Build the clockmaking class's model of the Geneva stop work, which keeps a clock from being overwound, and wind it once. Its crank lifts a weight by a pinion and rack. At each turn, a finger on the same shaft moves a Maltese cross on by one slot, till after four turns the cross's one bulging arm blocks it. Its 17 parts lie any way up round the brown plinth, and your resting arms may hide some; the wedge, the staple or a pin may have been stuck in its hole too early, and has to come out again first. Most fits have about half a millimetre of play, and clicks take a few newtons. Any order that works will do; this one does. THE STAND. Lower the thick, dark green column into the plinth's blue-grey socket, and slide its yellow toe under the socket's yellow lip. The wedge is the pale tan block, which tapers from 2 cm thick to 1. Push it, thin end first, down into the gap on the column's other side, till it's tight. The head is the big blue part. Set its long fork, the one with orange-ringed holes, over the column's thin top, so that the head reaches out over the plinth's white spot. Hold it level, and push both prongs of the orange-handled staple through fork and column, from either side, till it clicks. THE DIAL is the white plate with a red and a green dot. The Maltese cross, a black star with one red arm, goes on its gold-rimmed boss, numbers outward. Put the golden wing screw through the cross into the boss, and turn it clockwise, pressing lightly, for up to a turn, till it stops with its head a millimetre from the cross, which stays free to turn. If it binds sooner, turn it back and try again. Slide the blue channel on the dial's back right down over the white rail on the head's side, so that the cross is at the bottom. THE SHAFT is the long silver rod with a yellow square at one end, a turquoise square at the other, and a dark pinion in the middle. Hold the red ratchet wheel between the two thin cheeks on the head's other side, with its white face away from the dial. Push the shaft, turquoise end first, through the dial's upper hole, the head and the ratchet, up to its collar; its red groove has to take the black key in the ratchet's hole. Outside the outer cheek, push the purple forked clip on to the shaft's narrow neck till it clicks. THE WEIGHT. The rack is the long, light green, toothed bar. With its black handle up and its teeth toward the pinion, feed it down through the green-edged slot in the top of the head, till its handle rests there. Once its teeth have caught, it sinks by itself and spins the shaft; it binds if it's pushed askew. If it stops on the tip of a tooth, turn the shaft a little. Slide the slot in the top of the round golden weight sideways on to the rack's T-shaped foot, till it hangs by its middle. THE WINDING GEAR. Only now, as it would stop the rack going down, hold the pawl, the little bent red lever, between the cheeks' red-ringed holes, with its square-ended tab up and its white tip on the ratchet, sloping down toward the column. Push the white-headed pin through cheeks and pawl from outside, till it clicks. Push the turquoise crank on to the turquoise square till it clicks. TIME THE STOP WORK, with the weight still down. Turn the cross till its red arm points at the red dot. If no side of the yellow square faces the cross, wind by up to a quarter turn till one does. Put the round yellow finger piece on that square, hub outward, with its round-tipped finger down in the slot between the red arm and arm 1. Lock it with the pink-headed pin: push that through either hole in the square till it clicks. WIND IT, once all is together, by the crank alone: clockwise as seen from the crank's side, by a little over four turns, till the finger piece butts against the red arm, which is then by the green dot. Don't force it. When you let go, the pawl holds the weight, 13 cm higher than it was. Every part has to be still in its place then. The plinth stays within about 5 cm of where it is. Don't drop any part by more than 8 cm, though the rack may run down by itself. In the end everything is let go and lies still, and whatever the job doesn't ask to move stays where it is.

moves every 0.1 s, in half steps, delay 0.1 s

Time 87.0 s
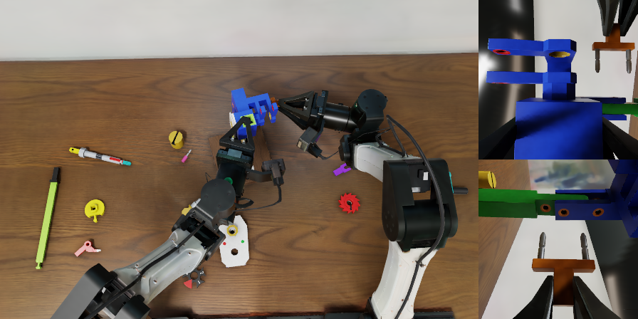C568 R523686357403500525500400501015 L504669336524495597500600505052

L498540504493500504490
L498540504493500504490
L498540504491500502490
L498538504490500503490
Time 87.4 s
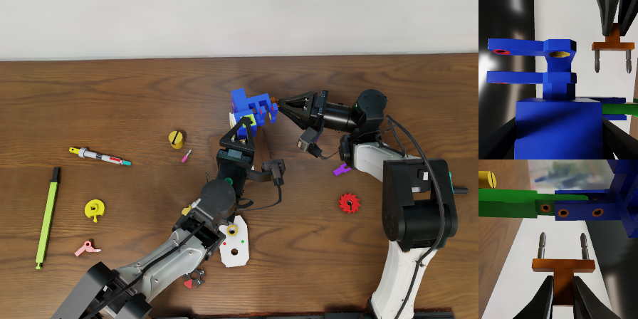C568 R523686357403500525500400501015 L504670337524495597500600506052

L500536503491502502490
L500524500493502501490
hold
hold
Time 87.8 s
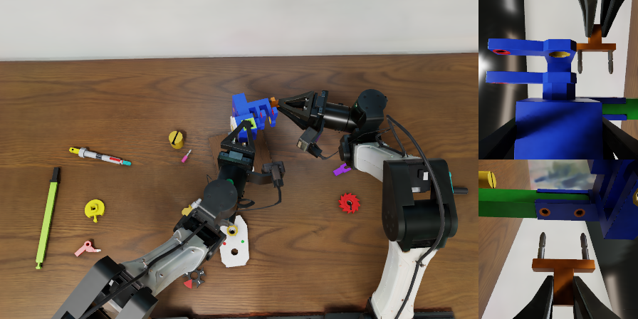C568 R523686357403500525500400501015 L505674337524499597499600502052

R497500500500502500490
R496502498
R493502495500504500490
R491502495
R491504495497506500490
R492504494497508500490
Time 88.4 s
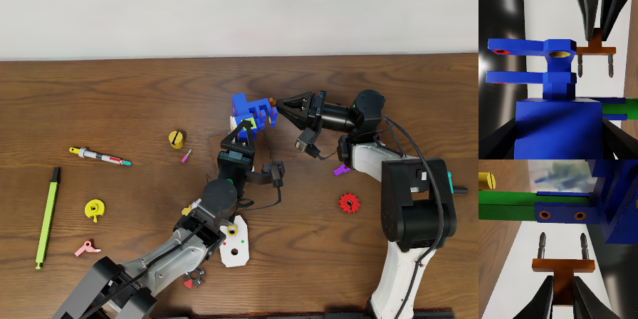C568 R522687357403500524500400501015 L505674337525499597499600501052

R492500494498506501490
R492496494
R492494494
R491496492497506500490
